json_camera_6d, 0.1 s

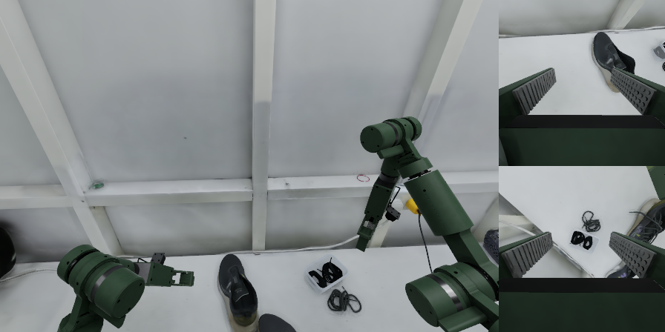R 338 213 691, 0 85 53, -64 41 -65, 85. L -201 318 658, 17 49 86, 98 -5 -17, 85. Base. Head 0 32. Camera 811, 0 -85 -52
{"right": {"position": [0.338, 0.213, 0.691], "rotation": [0.771, 0.332, -0.544, -0.637, 0.408, -0.654], "gripper": 0.085}, "left": {"position": [-0.201, 0.318, 0.658], "rotation": [0.037, -0.872, 0.489, 0.985, -0.052, -0.167], "gripper": 0.085}, "base": [0.000, 0.000, 0.000], "head": [0.000, 0.556]}

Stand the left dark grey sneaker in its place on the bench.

{"right": {"position": [0.338, 0.213, 0.691], "rotation": [0.771, 0.333, -0.543, -0.637, 0.407, -0.655], "gripper": 0.085}, "left": {"position": [-0.201, 0.318, 0.658], "rotation": [0.038, -0.871, 0.489, 0.985, -0.052, -0.167], "gripper": 0.085}, "base": [0.010, 0.003, 0.000], "head": [0.000, 0.556]}
